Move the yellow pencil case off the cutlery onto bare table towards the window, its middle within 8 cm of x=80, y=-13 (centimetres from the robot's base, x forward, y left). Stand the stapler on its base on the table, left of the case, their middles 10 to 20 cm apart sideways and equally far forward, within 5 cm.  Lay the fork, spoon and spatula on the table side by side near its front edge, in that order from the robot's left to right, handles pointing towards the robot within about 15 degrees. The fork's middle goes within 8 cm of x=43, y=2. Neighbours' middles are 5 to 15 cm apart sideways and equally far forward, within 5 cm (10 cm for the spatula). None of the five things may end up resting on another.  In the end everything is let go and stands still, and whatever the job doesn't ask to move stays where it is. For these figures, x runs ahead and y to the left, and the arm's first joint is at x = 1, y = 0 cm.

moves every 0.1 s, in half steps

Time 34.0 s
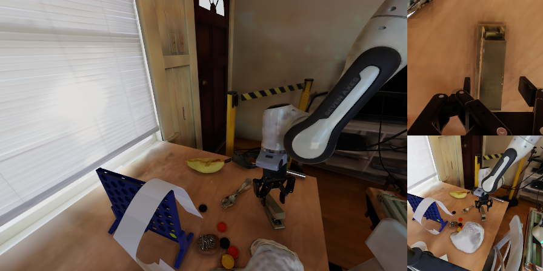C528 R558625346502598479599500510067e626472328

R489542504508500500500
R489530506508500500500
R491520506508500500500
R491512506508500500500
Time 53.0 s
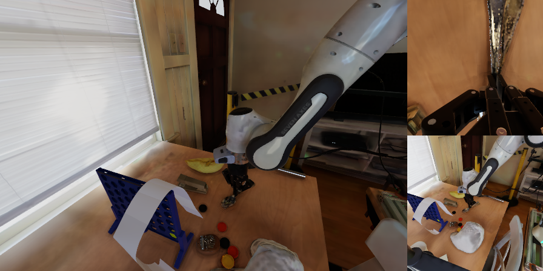C528 R529628364500600500573500431008e607484327

R498502500500500500493
R498502500500500500493
R498502500500500500493
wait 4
R498490500
R498480500
R498456500
R500434500
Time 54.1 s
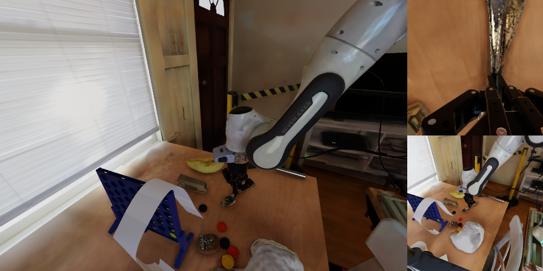C528 R528626364499600501573501432008e607483327

R502430500
R506434499
R510454498
R511474496
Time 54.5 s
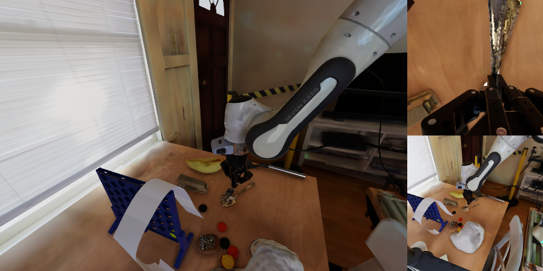C528 R527618365499600502573502432008e610479324

R513488493
R513494493
R511494494
R509492494
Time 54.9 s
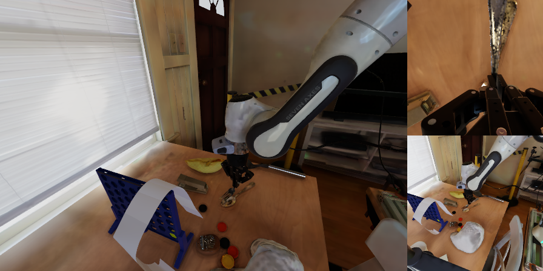C528 R528618365500600501573501432008e611479324

R505492495
R501494496
R500496498
hold
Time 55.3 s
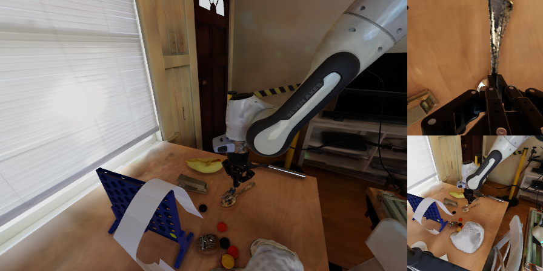C528 R529617364500600500572500431008e612478324

hold
hold
hold
hold
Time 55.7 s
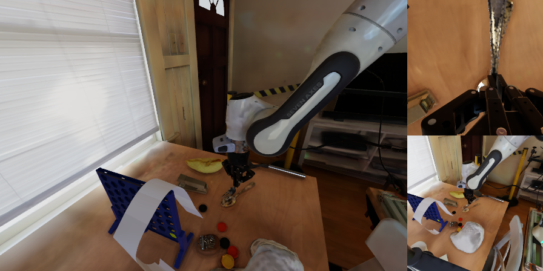C528 R529617364500600500573500431008e612478324

R509502494500510500493
R517502486500522500493
R537502472500550500493
R554500458502572502493
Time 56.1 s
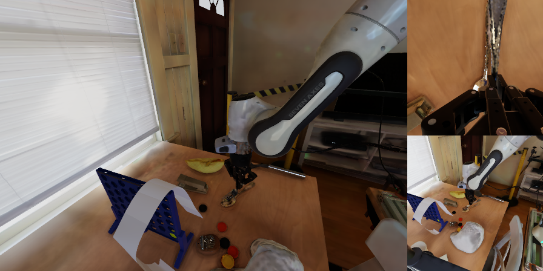C528 R532618361501600498563498423008e613477323

R567498449504590501493
R573496441507598503493
R574494437507602503493
R574492437507604503493
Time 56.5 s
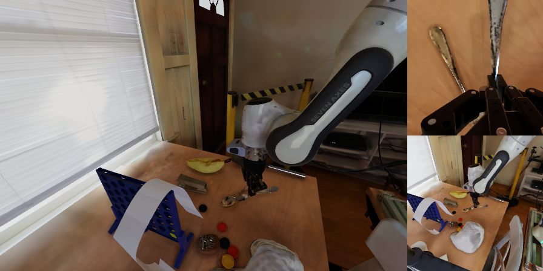C528 R542619353502600498521498402008e617472317

R571492442507604503493
R566494447507604505493
R559504452507592505493
R556512455505580505493
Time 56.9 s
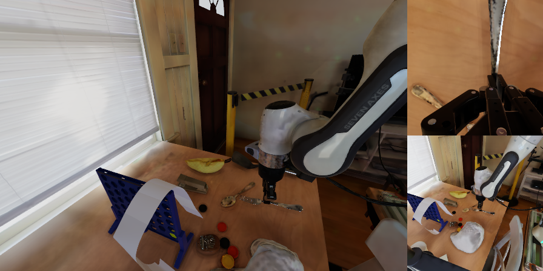C528 R553620344502600499473499404008e621468312

R536530470505554505493
R519546484505532505493
R503546495505516505493
R493546504505510503493
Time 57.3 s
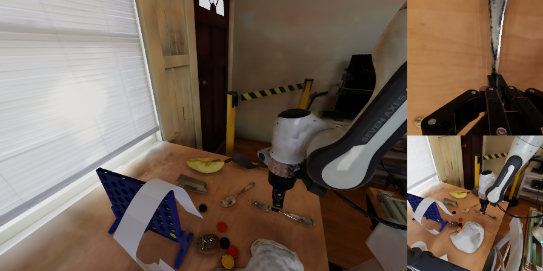C528 R558624340501600499458500409008e621468311

R485540507505506503493
R483534508503504503493
R481524508503504503493
R479516509503504503493
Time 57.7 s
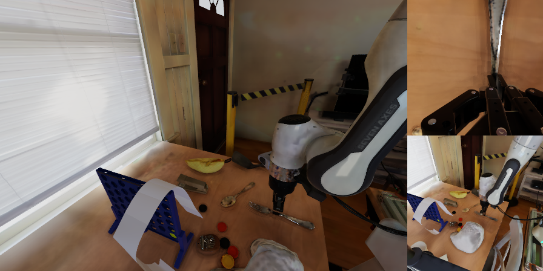C528 R559628340501600499456500410008e618469312

R479512509505502503493
R477510509505502503493
R477510509505502503493
R481510508
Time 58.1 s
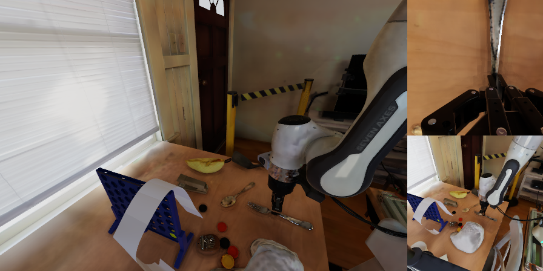C528 R557628340500600500456500410008e618470312

R487508507
R493506506
R497504503
hold
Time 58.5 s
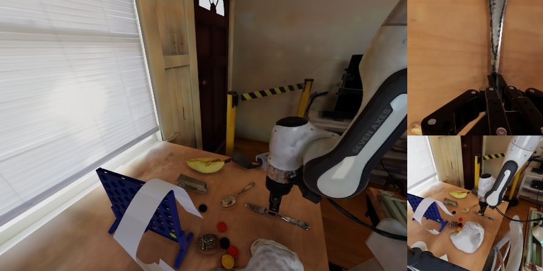C528 R556629341500600500455500411008e616471312

hold
R500502502500500500529
R500500502500500500529
R502500502500500500527
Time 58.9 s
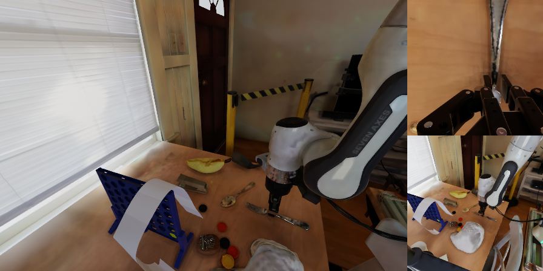C528 R556629341500600501455501411023e616471312

R502500500500500500518
R502496500500500500509
R502496500
R502496500
R502496500
R502496500
R502496500
R502496500
R502496500
R502496500
R502496500
R502496500
R502496500
R504496499
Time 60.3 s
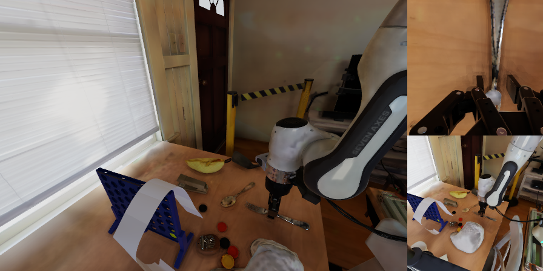C528 R556629341500600501455501411037e616471312

R504498499
R504498499
R506500499
R505500497
R505500497
R503500497
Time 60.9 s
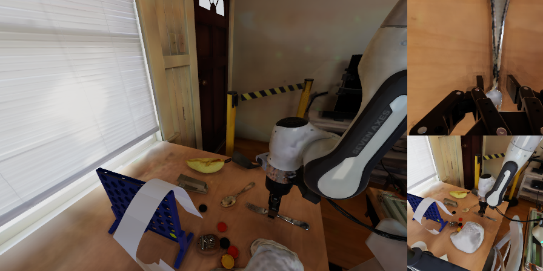C528 R556629341500600501455501411037e616471312

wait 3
R500482498
R500464500
R486434511500490500500
R476408522500482500500
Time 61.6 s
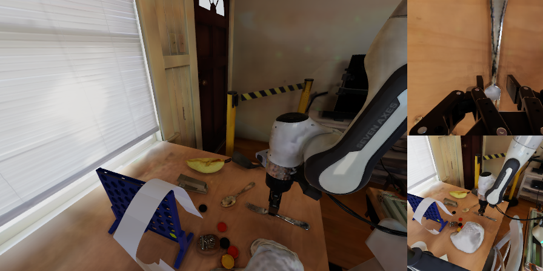C528 R556624342500600501456501410037e619469311

R462414535498454500500
R450428545498432500500
R439454556498414500500
R430476562498408500500
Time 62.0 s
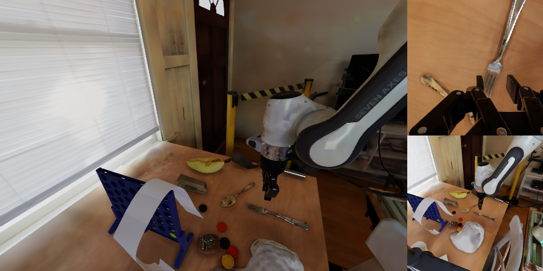C528 R550612348499600501487501401037e625466310

R421492568498404498500
R413502570498402498500
R409510571498402498500
R408514569498404498500
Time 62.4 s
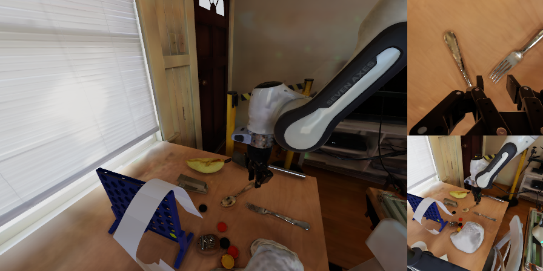C528 R542608358499600501534502406037e622468314

R420518556498422498500
R430518544498440498500
R448520526496462499500
R462520512496478499500
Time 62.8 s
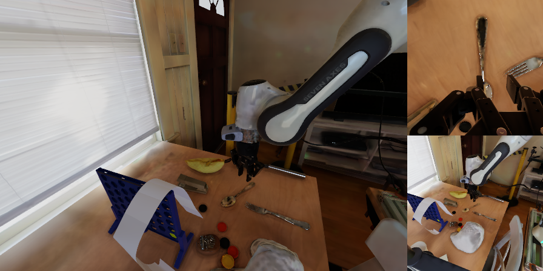C528 R536608364499600501559501419037e619471318

R470520504496488499500
R476520501498492500500
R478518501498494500500
R478518501498494500500
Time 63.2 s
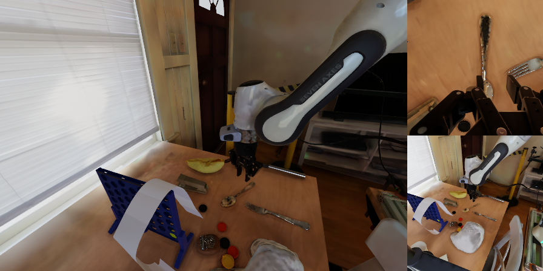C528 R534608365500600501561501421037e618472319

R480516502
R484514501
R490508502
R496502501
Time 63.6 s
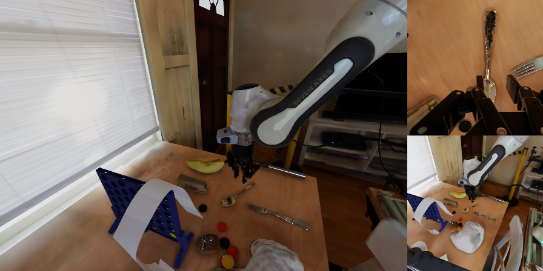C528 R532611365500600500563500422037e615474321

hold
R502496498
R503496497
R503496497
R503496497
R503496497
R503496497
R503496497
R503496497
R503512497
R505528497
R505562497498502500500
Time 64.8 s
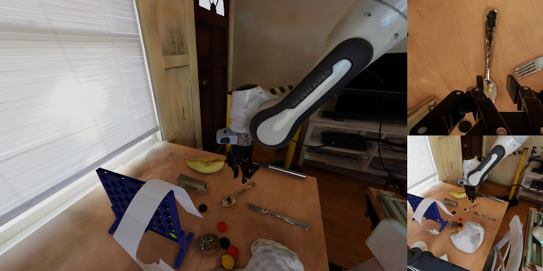C528 R532612365500600500563500422037e615475321

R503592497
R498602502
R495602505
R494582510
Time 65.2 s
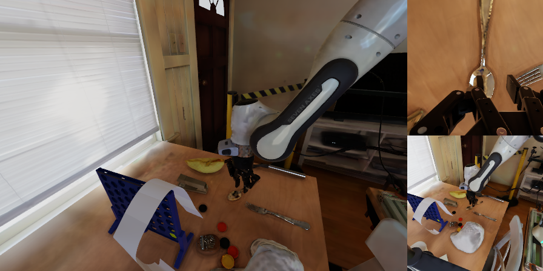C528 R534623363501600498562498422037e611479324

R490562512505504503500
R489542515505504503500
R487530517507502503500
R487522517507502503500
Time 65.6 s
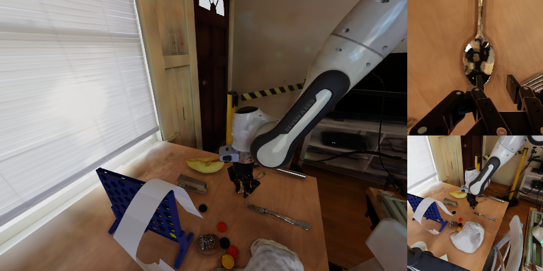C528 R534628363500600497562498422037e609481326

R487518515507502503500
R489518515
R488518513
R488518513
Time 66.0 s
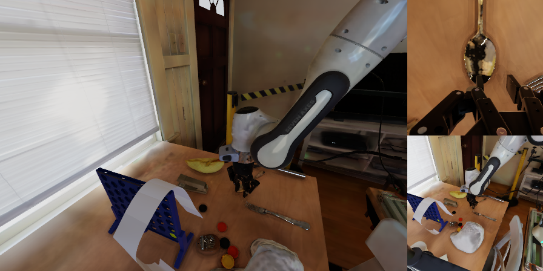C528 R533628364500600499562499422037e608482326

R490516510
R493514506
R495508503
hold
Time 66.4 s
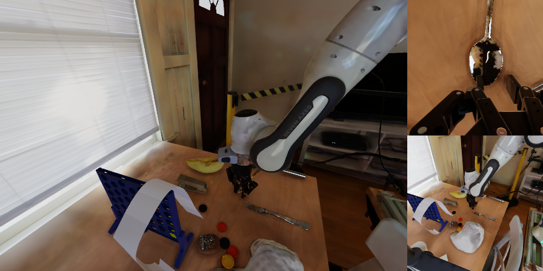C528 R532630365499600500561501421037e607483327

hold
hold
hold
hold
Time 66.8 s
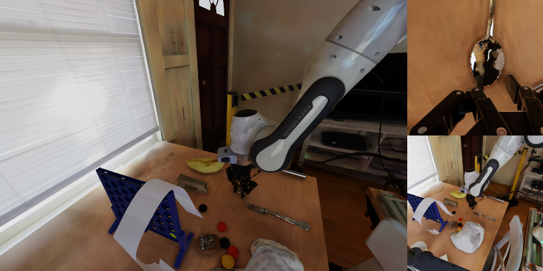C528 R532630365499600500561501421037e607483327

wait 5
R503496497
R503494497
R503488497
R503482497
R503470497
R503460497
R506434501
R513410503
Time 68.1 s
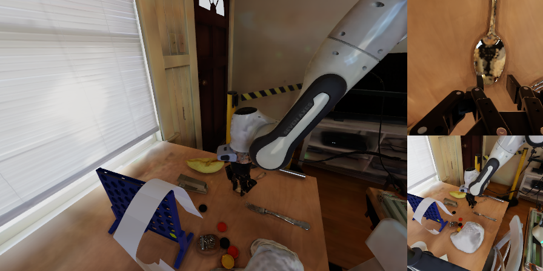C528 R531627366498600501561502421037e608482326

R540410526497502497500
R568418549
R590440566496502499500
R602460574
